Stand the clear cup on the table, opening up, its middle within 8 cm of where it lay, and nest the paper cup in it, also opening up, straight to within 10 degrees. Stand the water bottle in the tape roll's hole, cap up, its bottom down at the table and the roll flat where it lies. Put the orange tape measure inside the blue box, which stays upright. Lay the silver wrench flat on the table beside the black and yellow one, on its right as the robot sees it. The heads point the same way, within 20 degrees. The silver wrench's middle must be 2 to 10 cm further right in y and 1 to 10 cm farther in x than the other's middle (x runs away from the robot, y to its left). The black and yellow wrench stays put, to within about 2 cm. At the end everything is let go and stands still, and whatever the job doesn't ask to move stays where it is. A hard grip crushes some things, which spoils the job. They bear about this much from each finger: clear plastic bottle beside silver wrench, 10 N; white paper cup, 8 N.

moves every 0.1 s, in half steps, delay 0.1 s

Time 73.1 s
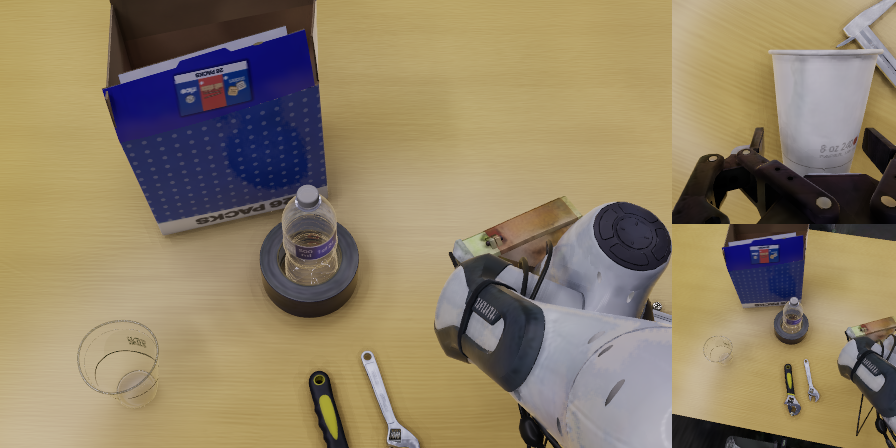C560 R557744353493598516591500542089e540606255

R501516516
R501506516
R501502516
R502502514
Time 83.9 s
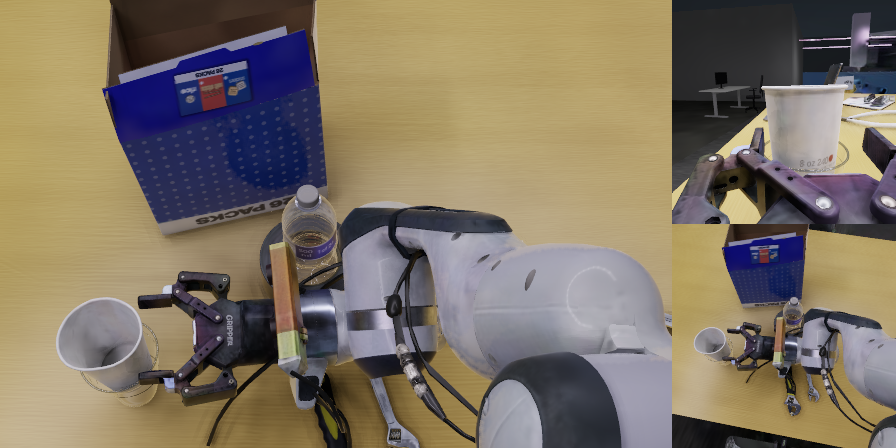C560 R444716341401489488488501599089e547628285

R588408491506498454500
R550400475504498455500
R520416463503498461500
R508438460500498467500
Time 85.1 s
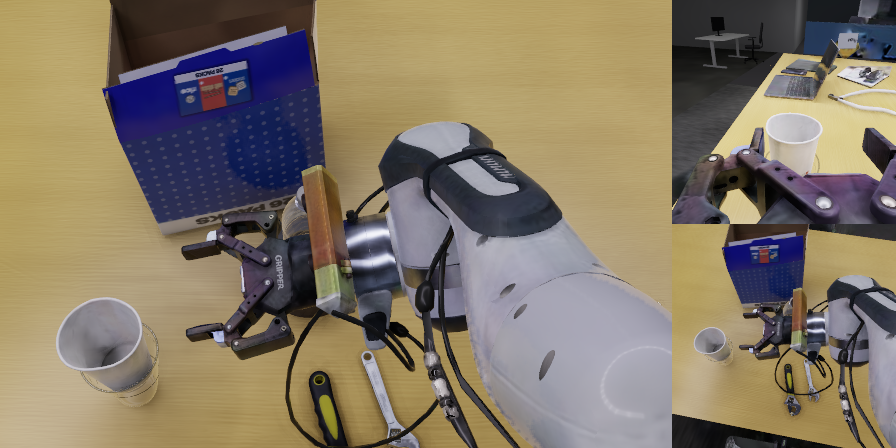C560 R458694343402515487487498599089e539608260

R506506487496500494500
R504504491
R503500495
hold
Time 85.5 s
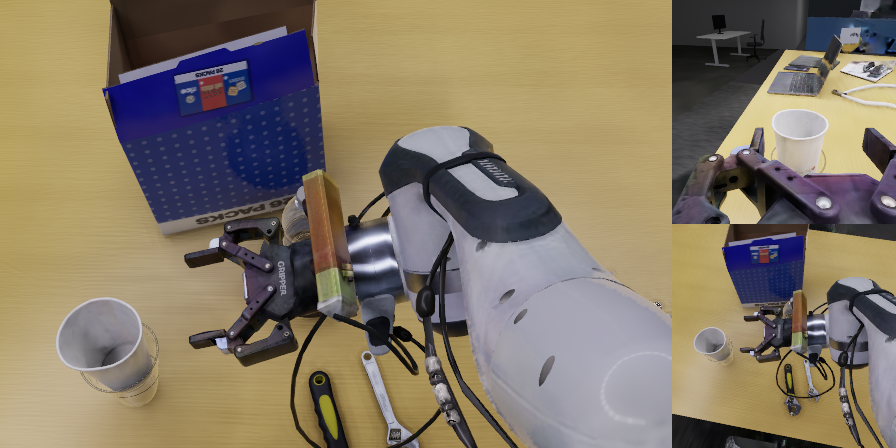C560 R459695342402516487486500599089e538608259

hold
hold
R498504504
R500504504
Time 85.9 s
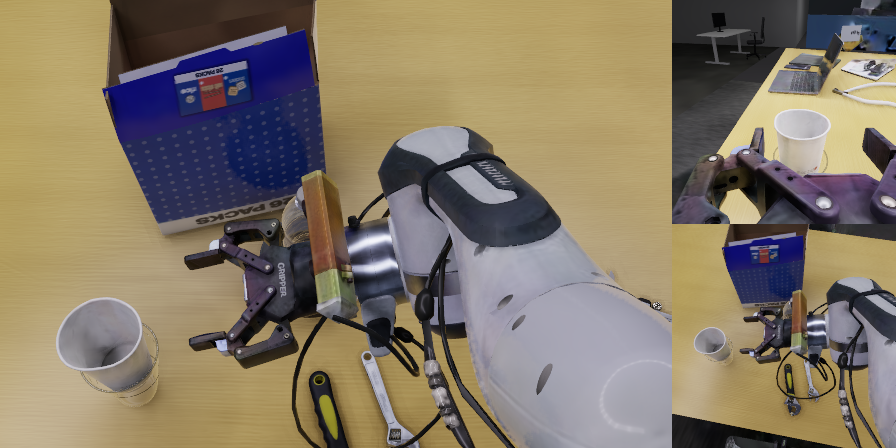C560 R459695341402517487486500599089e538607258

R500504504
R498502504
hold
hold
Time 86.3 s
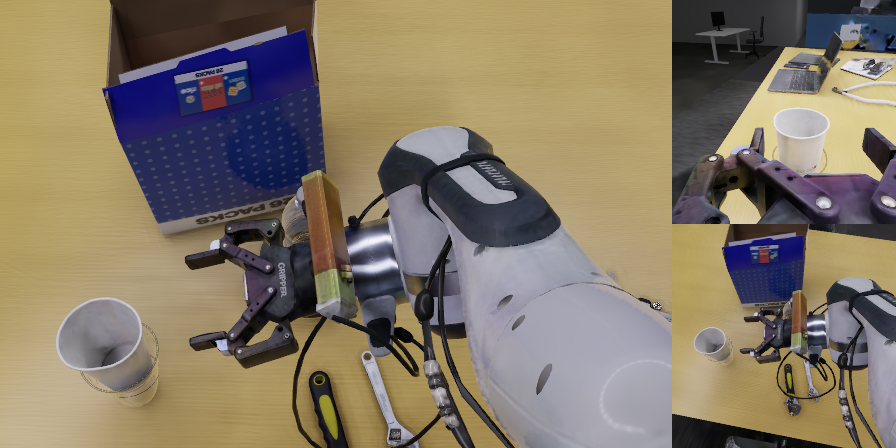C560 R459695341402518487487500599089e538607258

hold
hold
hold
hold
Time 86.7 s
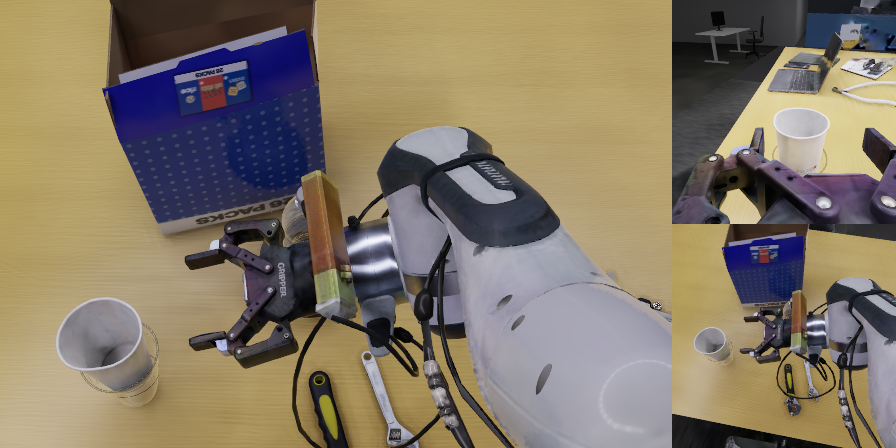C560 R459695341402518487487500599089e538607258

hold
hold
hold
hold
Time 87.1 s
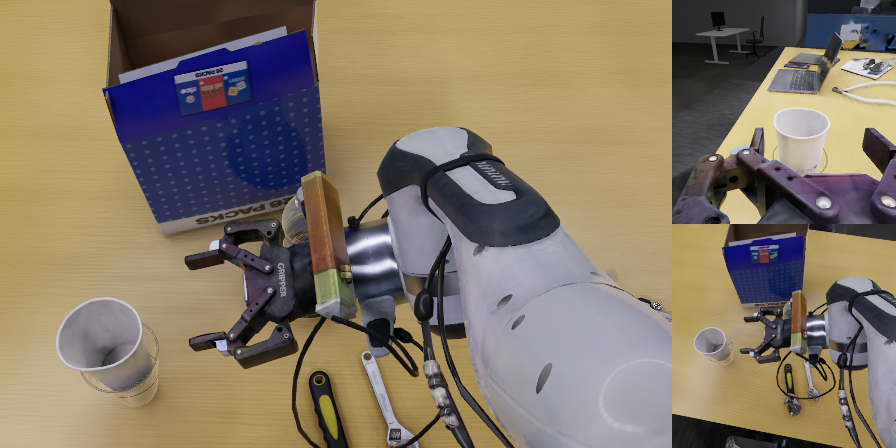C560 R459695341402517487487500599089e538607258

hold
hold
hold
hold
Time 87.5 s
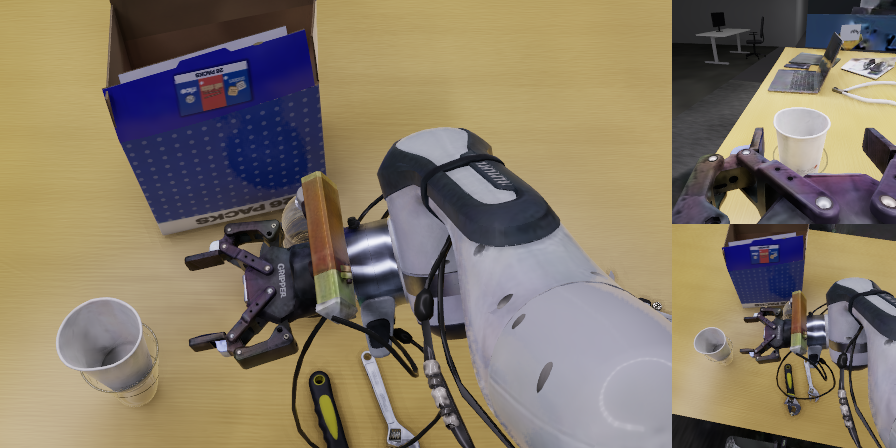C560 R459695341402517487487500599089e538607258

done
